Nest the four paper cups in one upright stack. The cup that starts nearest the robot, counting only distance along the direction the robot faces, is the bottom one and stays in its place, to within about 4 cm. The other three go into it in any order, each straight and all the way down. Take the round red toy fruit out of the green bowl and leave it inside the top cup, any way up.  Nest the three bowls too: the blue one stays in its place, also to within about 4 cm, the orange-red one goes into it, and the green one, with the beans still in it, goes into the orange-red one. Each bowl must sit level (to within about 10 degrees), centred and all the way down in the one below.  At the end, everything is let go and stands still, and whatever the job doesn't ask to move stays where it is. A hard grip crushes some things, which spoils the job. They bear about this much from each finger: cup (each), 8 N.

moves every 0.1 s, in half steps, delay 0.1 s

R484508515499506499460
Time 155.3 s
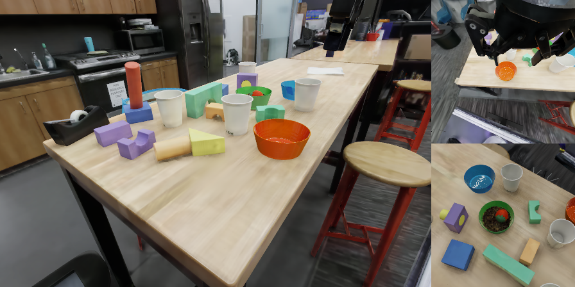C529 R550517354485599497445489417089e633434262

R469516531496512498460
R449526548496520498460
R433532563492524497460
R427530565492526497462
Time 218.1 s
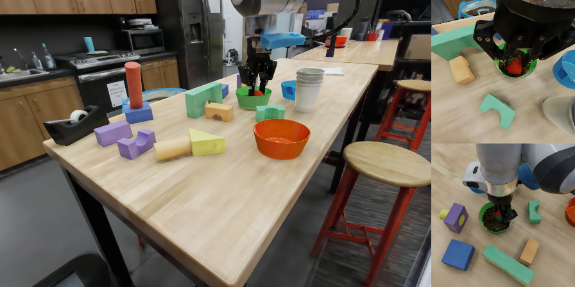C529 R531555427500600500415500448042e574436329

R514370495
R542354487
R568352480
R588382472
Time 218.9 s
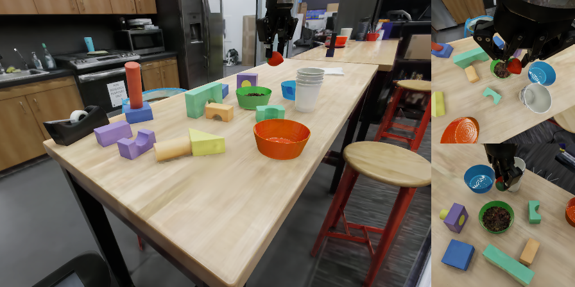C529 R544525424499600499414499448042e587427317

R593476457
R574480463
R563490465
R555498469
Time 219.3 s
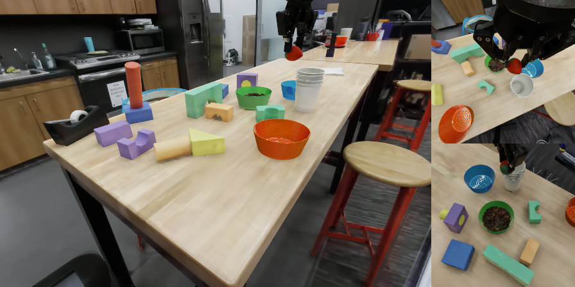C529 R555522421499600499414499449042e594424312

R550504472
R547504477
R539504481
R535502485
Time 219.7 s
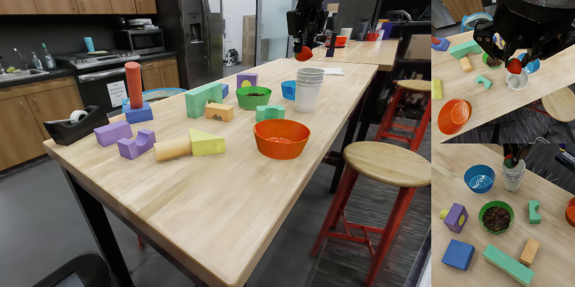C529 R561522418499600498414498449042e597424309

R532502488
R530502489
R530502489
R527500492
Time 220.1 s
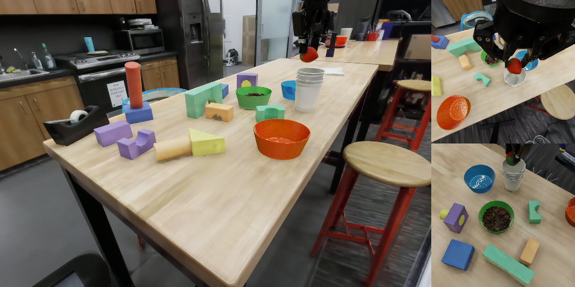C529 R564523417499600497414498448042e598423308

R522500494
R516498497
R513500496
R511500498
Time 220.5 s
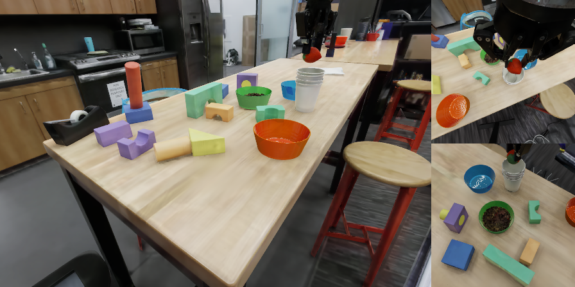C529 R566523416499600497414498448042e599423307

R511500498
R509498498
R506498497
hold
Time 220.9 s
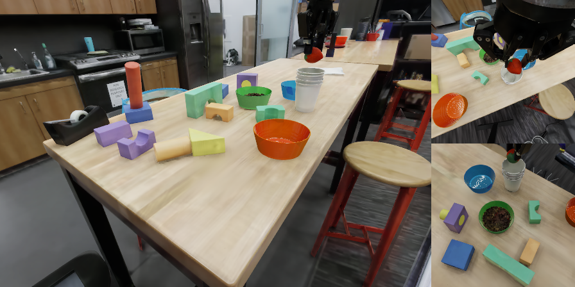C529 R567523416500600499415500448042e600423306

hold
hold
hold
hold
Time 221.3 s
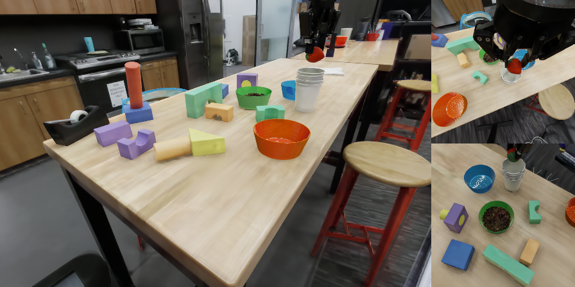C529 R567523416500600500415500448042e601423305

hold
hold
hold
hold
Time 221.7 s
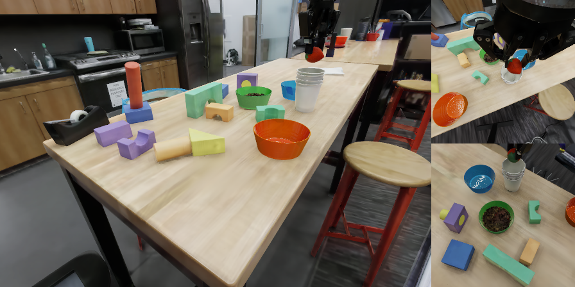C529 R567523415500600500415500447042e601423305

R499526501
R499544501
R499558501
R499550501
R497544500
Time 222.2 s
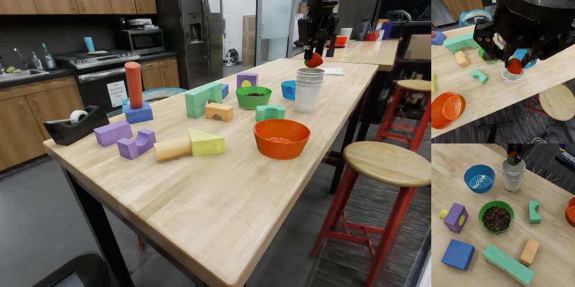C529 R567528415500600500415500447042e600423306

R496538501
R496534501
R496530501
R496528501
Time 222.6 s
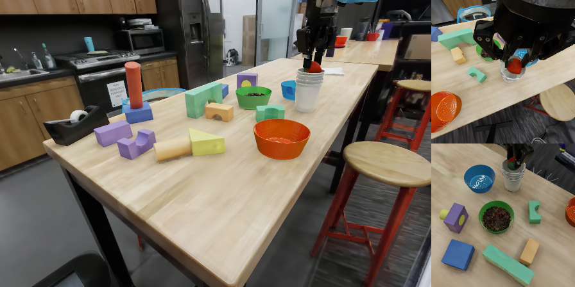C529 R568533415501600500415501447042e598423308

R496526501
R494526500
R494526500
R493520501
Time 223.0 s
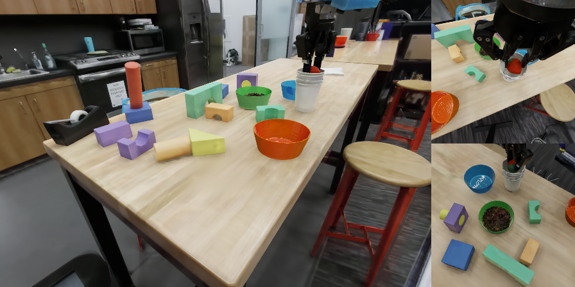C529 R568536415502600500415502447042e598423309

R493514501
R493510501
R493506501
R493506501
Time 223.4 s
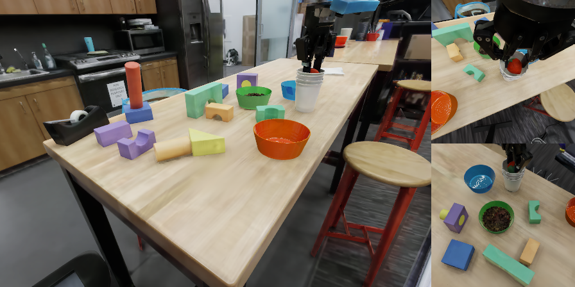C529 R568537415502600500415502448042e597424310

R494506500
R496504501
hold
hold
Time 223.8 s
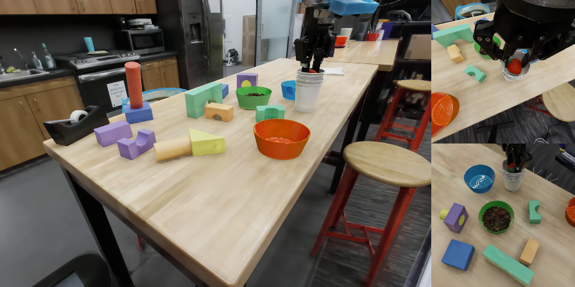C529 R567538415500600500414500449042e597424310

hold
hold
hold
hold
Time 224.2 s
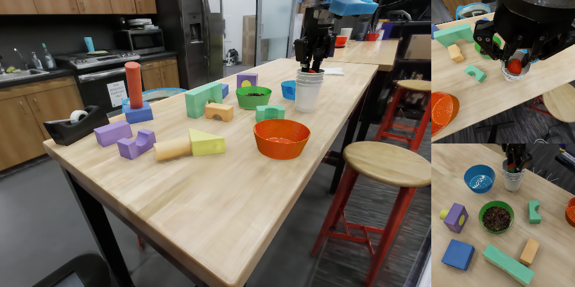C529 R567538415500600500415500448042e597424310

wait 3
R501498501500500500514
R501500501500500500506
R501500501500500500506
hold
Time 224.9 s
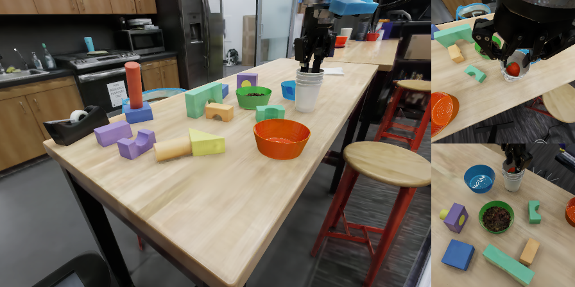C529 R567538415500600500415500448048e597424310

hold
hold
hold
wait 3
R499472496500500500481
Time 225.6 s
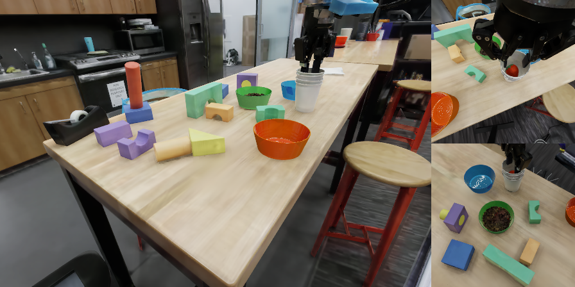C529 R567538415500600500415500448047e597424310

R499444493499500501481
R486446464497500503484
R474456432495500507494
R464472406494502508500
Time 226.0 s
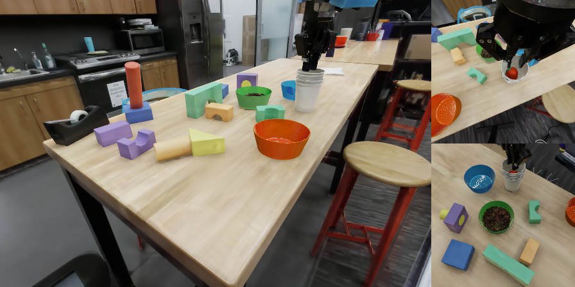C529 R566534416499600500415499447028e598423309

R468486410494502508500
R466498402494504508500
R465504395492504510500
R461510387492504510500
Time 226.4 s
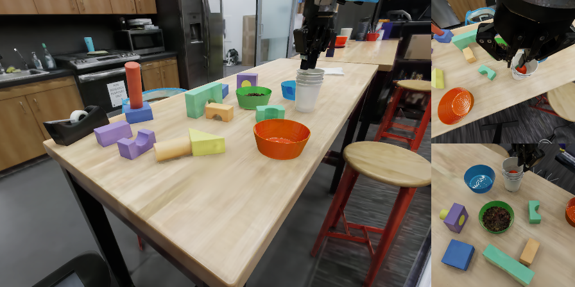C529 R561532406495600497416495447028e602422303

R468506402494504508500
R467510403495504510500
R466514402497504511500
R460520396497506511500
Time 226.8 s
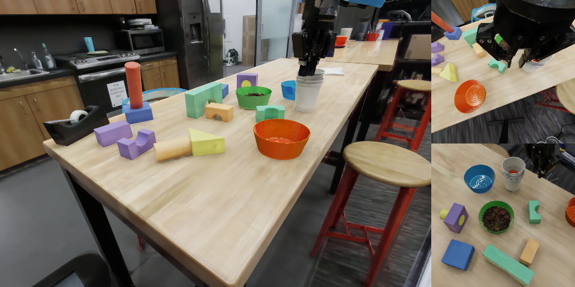C529 R556534395491599493416489447028e605422298

R468516410498506510500
R468522410498504510500
R467528409498504510500
R465532407498504510500
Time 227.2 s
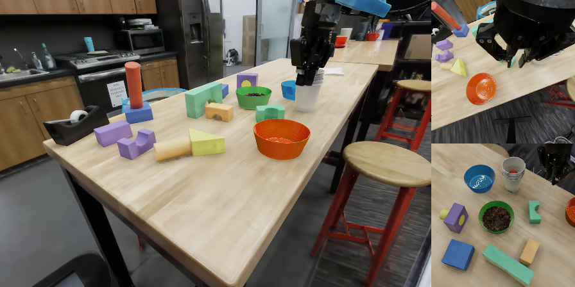C529 R551538384487599490417484447028e608422293

R469530418497504508500
R474528426498506507500
R479526438498506507500
R482524444500506506500
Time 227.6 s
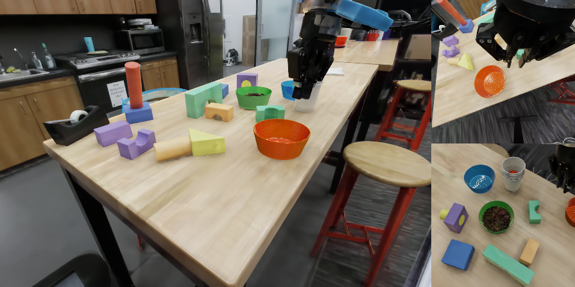C529 R547543374483598488417479448028e610422291

R484520450500504506500
R485516457500504506500
R487512461501504504500
R489510464
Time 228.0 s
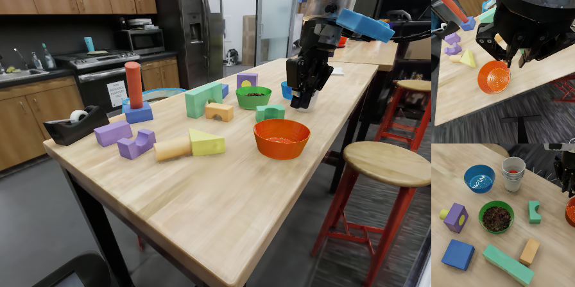C529 R545546370481597487417477449028e611422291

R491510466501502504500
R491510466
R489508467
R493504471
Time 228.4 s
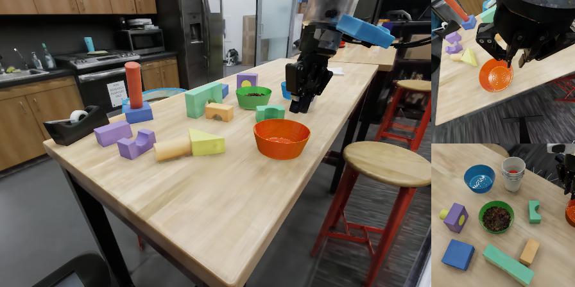C529 R544548367480597487417476449028e611422291

R494502476
R495498480
R495498480
R495498480
R495498480
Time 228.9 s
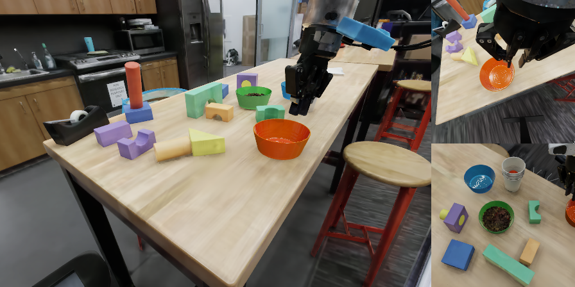C529 R543549366480597487417476449028e612422290

R497498481
R496498487
R499498493
hold
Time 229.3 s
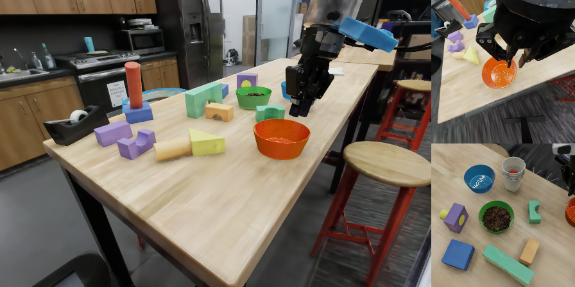C529 R543549364479597487417475449028e613422289

hold
R501502504
R501502504
R501502504
R501502504
R501502504
R501502504
R501502504
R501502504
R503516503
R503526503
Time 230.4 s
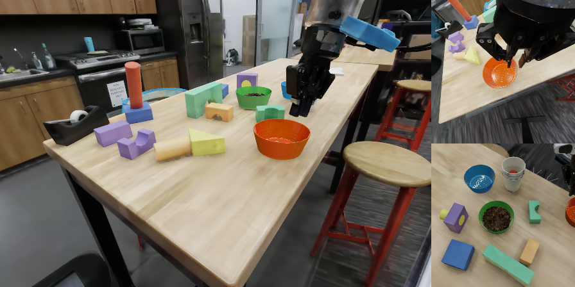C529 R543548364478597488417475450028e614423289

R503532503
R503534500
R501530499
R500526497
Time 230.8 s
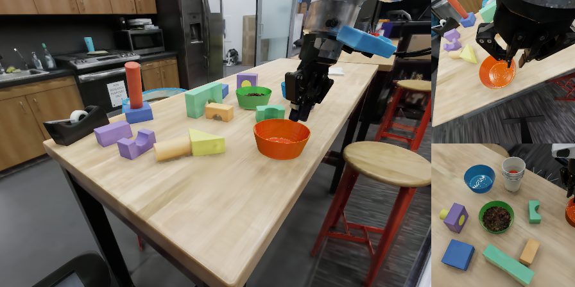C529 R543552364480597488416477450028e611422291

R499524496
R499524496
R500520494497498505500
R500514494497498505500
